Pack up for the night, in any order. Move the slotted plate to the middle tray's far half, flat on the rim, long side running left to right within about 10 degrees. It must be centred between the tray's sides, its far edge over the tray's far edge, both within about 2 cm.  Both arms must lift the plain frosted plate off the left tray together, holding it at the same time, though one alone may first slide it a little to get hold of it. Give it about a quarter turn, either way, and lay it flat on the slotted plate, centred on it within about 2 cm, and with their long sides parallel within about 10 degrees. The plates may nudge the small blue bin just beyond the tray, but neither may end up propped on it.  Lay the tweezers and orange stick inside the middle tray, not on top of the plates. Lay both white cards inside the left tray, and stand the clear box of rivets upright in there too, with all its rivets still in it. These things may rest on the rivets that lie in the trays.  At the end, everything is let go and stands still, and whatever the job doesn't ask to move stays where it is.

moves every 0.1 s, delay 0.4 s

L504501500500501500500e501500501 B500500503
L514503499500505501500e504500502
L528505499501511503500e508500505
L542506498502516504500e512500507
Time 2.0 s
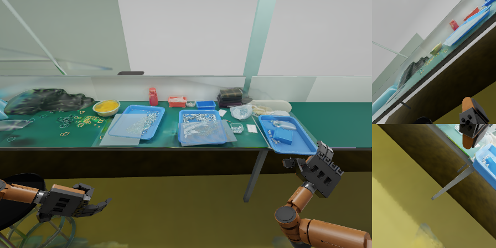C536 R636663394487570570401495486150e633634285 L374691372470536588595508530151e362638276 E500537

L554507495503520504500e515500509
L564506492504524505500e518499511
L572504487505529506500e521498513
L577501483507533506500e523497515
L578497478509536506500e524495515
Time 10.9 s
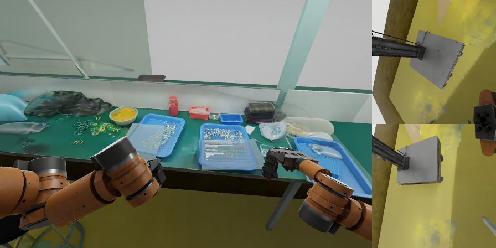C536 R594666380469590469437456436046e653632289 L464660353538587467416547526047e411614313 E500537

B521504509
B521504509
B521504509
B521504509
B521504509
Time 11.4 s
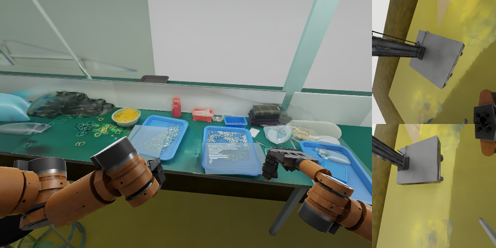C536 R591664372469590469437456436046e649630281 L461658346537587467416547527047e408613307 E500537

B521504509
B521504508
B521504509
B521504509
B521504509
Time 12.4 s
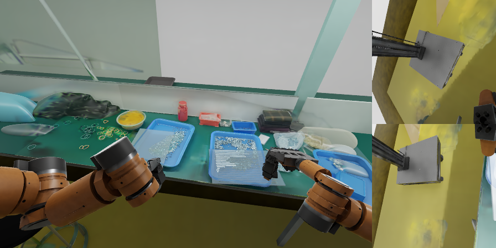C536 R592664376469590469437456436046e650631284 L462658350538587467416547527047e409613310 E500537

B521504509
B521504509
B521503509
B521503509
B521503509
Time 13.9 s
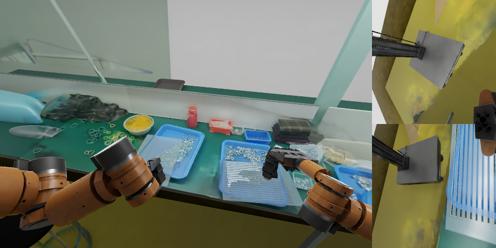C537 R593664373469590469437456436046e652630282 L463658348537587467416547527047e411612308 E500537

B522504509
B521504509
B521503509
B521503509
B521503509
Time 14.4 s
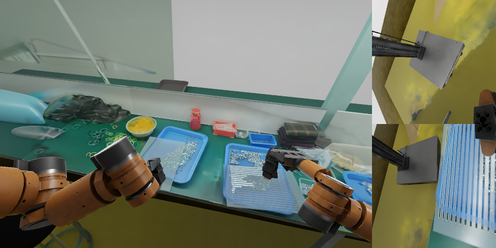C536 R597659376469590469437456436046e655625285 L467653350538587467416547527047e414608310 E500537

B521504509
B521504509
B521504508
B521504508
B521504509
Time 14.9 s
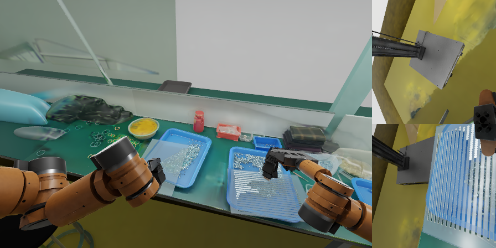C536 R590666376469590469437456436046e649632285 L460660349538587468416547526047e408615309 E500537

B521504509
B521504509
B521504509
B521503509
B521503509
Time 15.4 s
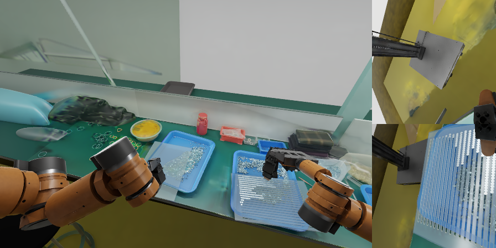C536 R593664374469590469437456436046e652631283 L463658348538587467416547527047e411613308 E500537

B521503509
B522504509
B517503507
B512503505
B507502503
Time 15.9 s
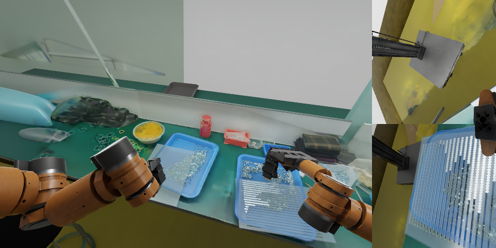C537 R595664376469590469437456436046e653631284 L465658351537587467416547527047e412613311 E500537

hold
hold
hold
hold
R498506499
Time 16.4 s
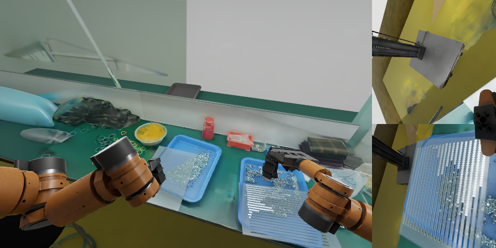C536 R594664376469590469437456436046e652630284 L464658350537587467416547527047e411612310 E500537

R496512498
R494521495
R491529493499500499500
R495526495
R499520499
R500515499
R501510499
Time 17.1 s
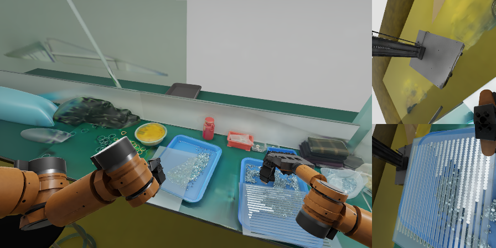C536 R591672374469590469436456437046e651631281 L464658350537587467416547527047e411612310 E500537

R500506499
R500503498
R499501495500500500491
R499501493500500500491
R499502494500500500491
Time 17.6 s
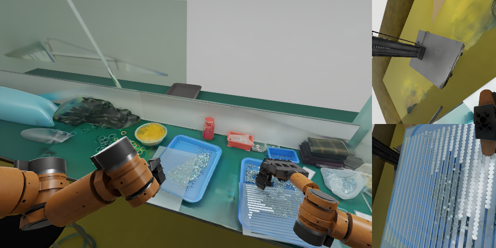C536 R590679373469590469436456437046e651631279 L464658350537587467416547527047e411612310 E500537

R499502496500500500491
R500501499500500500486
R500500500500500500487
hold
R500500499
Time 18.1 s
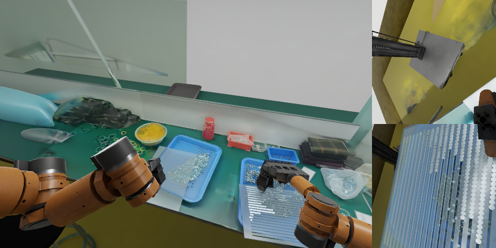C536 R590680371469590469436456437027e651632278 L464658350537587467416547527047e411612310 E500537

hold
hold
hold
R500500500500500500488
R500500500500500500488
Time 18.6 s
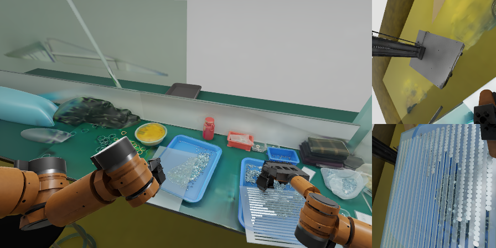C536 R590680370469590469436456437015e651632277 L464658350537587467416547527047e411612310 E500537

hold
hold
hold
hold
hold
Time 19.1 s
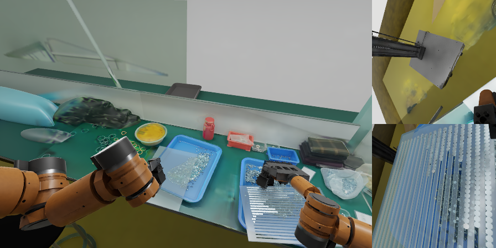C536 R590680370469590469436456437002e651632277 L464658350537587467416547527047e411612310 E500537

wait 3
R500499507501501502500
R501498514501502504500
R501497521501504503500
R499497527501505502500
R498496528501505502500
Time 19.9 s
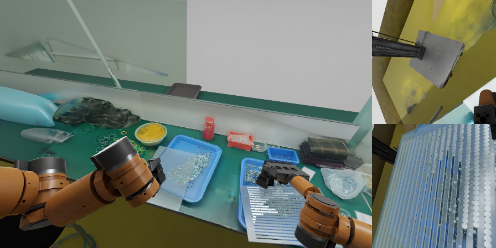C536 R590680371468590469437456437002e651632278 L464658350537587467416547527047e411612310 E500537

R499496528501506503500
R500496528500505503500
R501495528500503503500
R502494527501502504500
R504495525502502504500
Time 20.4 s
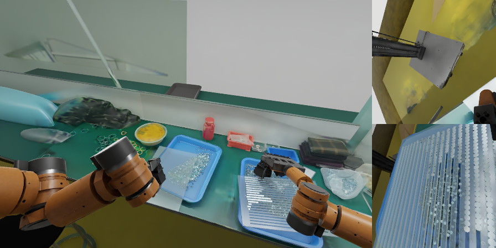C536 R590678384461588474434453442001e647631285 L464658350537587467416547527047e411612310 E500537

R506496523501502503500
R506497522
R505498521
R505498520501500501500
R505498519
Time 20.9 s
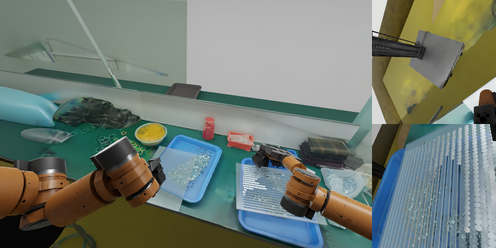C536 R591676398454585477434449445001e644630294 L464658350537587467416547527047e411612310 E500537

R506499518
R505499516
R504499514
R502499508
R501499502
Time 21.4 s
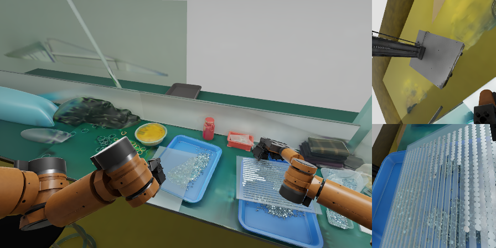C536 R594676409452585477435449444001e643627300 L464658350537587467416547527047e411612310 E500537

hold
hold
hold
R499500501500502501500
R499501501500505501500
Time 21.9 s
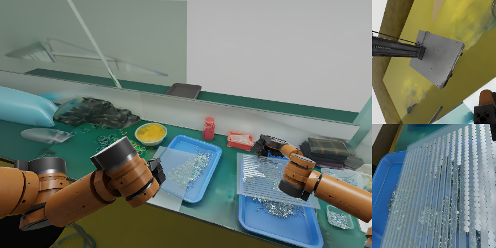C536 R595675414452585478434449445001e642625304 L464658350537587467416547527047e411612310 E500537

R499500501500504499514
R499499501499503497510
R499498501498503495523
R499497501498501494514
R499496501499500495514
R499495501499501496510
R499495502499501497512
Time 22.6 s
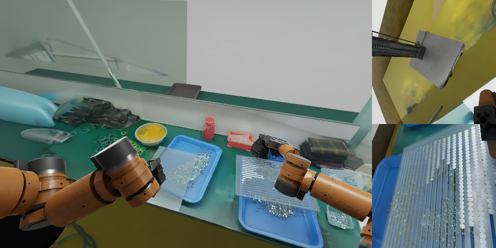C536 R595675414454586480430450449019e639625305 L464658350537587467416547527047e411612310 E500537

R500494503500500498509
R501493505500500499510
R501492506500501500507
R499485506500500500500
R497479506
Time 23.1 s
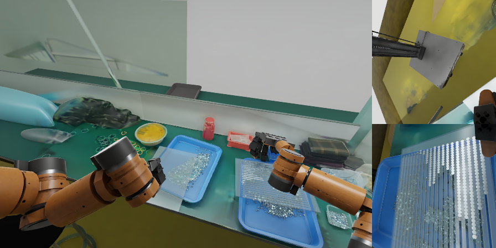C536 R595673415462590478425456451045e635624309 L464658350537587467416547527047e411612310 E500537

R476484494498496499500
R455491482497492498500
R444492478497490498500
R441492476496490498500
R440492476496490498500
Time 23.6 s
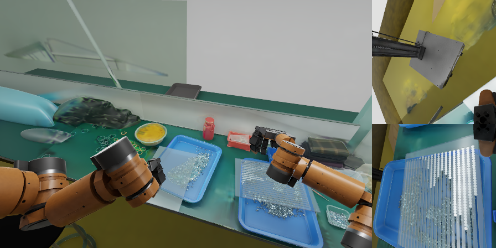C536 R593666416464590476426456450055e633621312 L464658350537587467416547527047e411612310 E500537

R440492476496489498500
R440491475496490498494
R440491475496490497494
R448492479497491498500e472483508
R456493482497492499500e479483508
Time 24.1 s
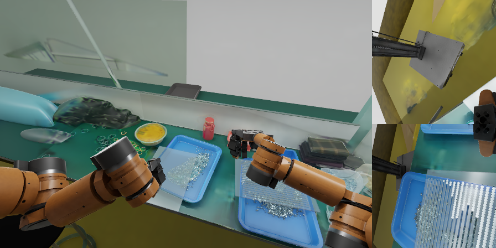C536 R563662404475589463434456439054e618619314 L464658350537587467416547527047e411612310 E500537

R470495488498494498500
R478496492499497499500
R489498496
R498499499e501497503
Re503498503
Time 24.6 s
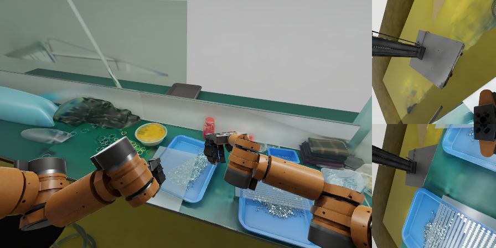C536 R534658391487587453445454431048e602612317 L464658350538587467416547527047e411612310 E500537

hold
hold
hold
hold
hold
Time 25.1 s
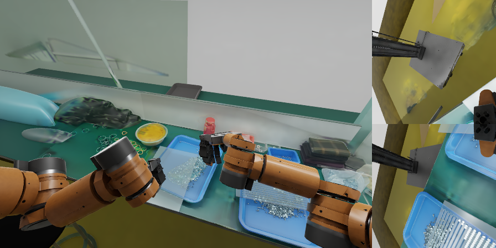C536 R532658390488587452445454430048e600610318 L464658350538587467416547527047e411612310 E500537

B506500504
B511499508
B515499512
B519498513
B520498516
B521498517
B521498517
B521498518
B521498518
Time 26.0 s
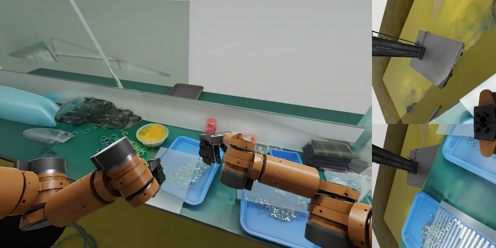C537 R531659390488587452446454430048e600611318 L464659348538587468416547526047e412613308 E500537

B521498518
B521498518
B521498518
B521498518
B521498518
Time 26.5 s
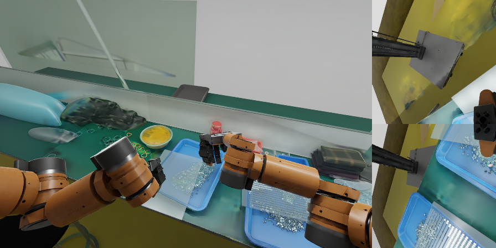C537 R530658388488587452446454430048e599611316 L463658347538587467416547526046e411613307 E500537

B521498518
B521498518
B521498518
B521497518
B521497518
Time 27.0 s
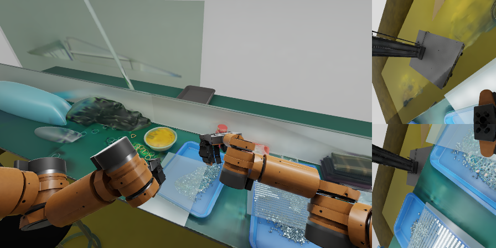C537 R531660388488587452445454430048e599612316 L463660347538587467416547527046e411614307 E500537

B521497518
B521498518
B522498518
B522498518
B522498518
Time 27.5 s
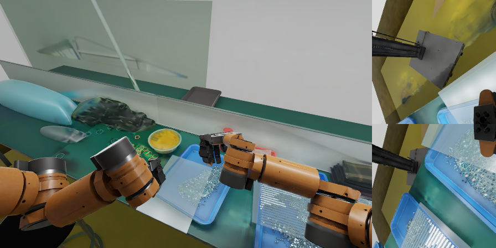C536 R529658392488587452446454430048e598610320 L461658351538587468416547526046e409612311 E500537

B521498518
B521498519
B521498518
B521497518
B516498514
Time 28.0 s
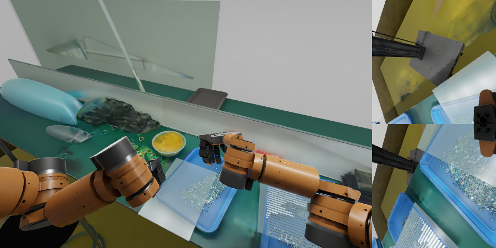C537 R533662386488587452445454430048e601615314 L465662346537587467416547527046e413617306 E500537

B511499510
B507500507
hold
hold
hold
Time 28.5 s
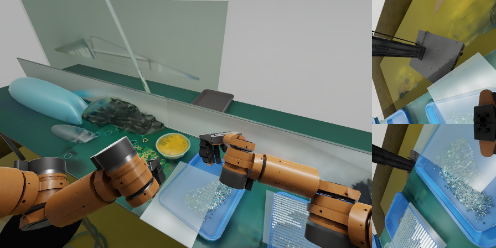C537 R528658391488587452445454431048e596610318 L460658351537587467416547527046e408613311 E500537

hold
hold
hold
R500509500 L500509500
R500518500 L500519499501499501500
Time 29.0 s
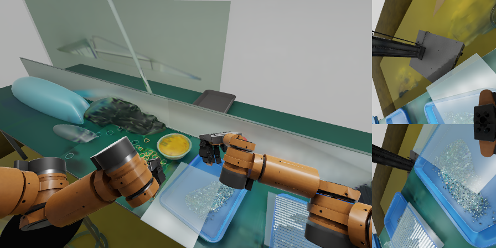C537 R528658391487587452445454431048e596611317 L460658351537587467416547528046e407613311 E500537

R500529500 L499530497
R500538500 L499537497
R502534499e506503498 L498533498
R502528499e505501501 L499528498
R502519501 L500520499
R501513499 L499513499
R500507498 L500507499
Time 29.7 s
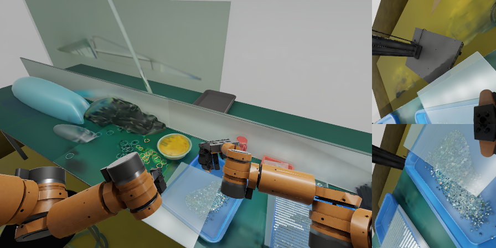C537 R528672391487587452445453431048e597613315 L460672351537587468415546527047e406617307 E500537

R499503497 L502502498e501496506
R497501495500500500489e504498504 L505501497500500500491e504494506
R496501493500500500489e505497505 L507500498500500500491
R498501496501499500491 L506501497500500500491
R499501497501499500491 L503501498500500500491
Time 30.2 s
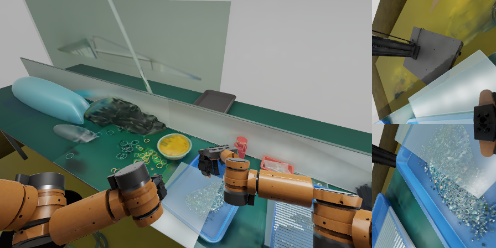C537 R528680391487587452445454431048e597613315 L460680350537587468415546527047e406619304 E500537

R500501498500500500486 L502500500500500500485
R500500500500500500487 L501500500500500500487
hold
hold
hold
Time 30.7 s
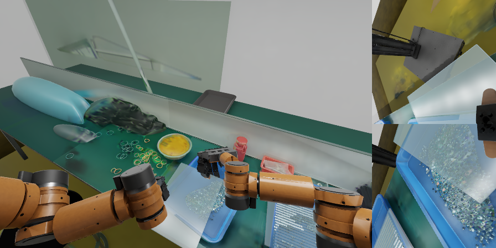C537 R527680388487587453445454430020e598613315 L463680349537587468415546527021e408617304 E500537

hold
hold
R500500500500500500488 L500500500500500500488
R500500500500500500488 L500500500500500500488
hold
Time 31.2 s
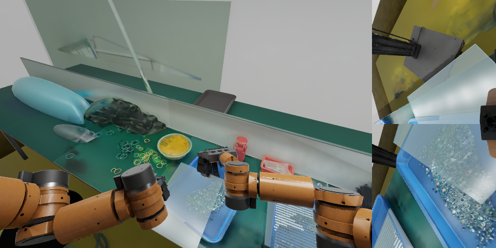C537 R527680388487587453445454430015e598613315 L463680349537587468415546527015e408617304 E500537

hold
hold
hold
hold
hold
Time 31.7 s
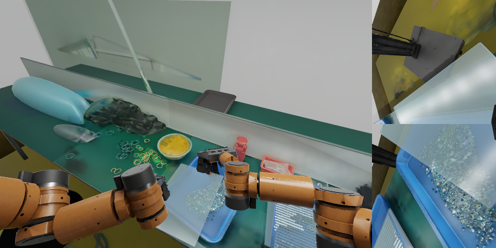C537 R527680388487587453445454430001e598613315 L463680349537587468415546527002e408617304 E500537

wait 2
R500495500 L500495500
R499490499 L500490501
R498482499 L501481501
R498474499 L502474501
R501470500500501501500 L503471505501501499500
R503469500500503501500e505490512 L503470507501503499500
R505480500500504501500e505492510 L503480510500504500500e499489516
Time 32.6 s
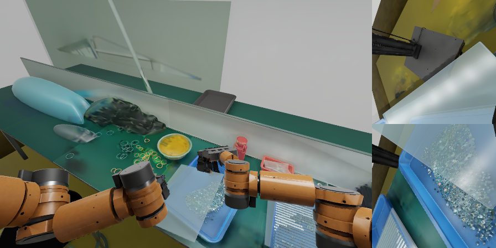C537 R527676388488587453445454430000e599612317 L463676348537587468415546527000e408616306 E500537

R508490500500504500500 L504490512500504500500e498491513
R509493499500505500500 L504492513501505500500
R508493499500505501500 L504493512501505499500
R508493499500505501500 L504493512500505499500
R506495499 L502495508500503500500
